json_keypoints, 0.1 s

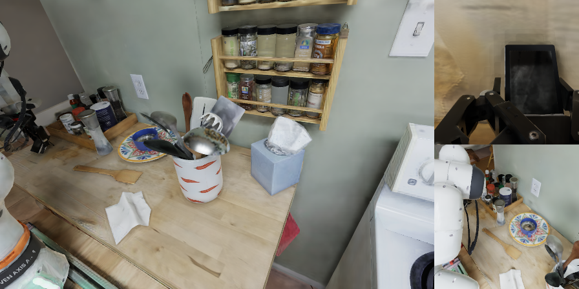R 326 586 32, 0 -1 -100, -8 100 -1, 65. Camera 36 -538 530, 68 43 -59, 47 -88 -9
{"arm": {"points": [325.9, 586.9, 151.9, 329.1, 543.3, 32.3, 322.1, 628.2, 31.5]}}

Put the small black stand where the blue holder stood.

{"arm": {"points": [325.0, 585.8, 168.9, 329.0, 531.9, 48.9, 320.1, 640.0, 49.0]}}
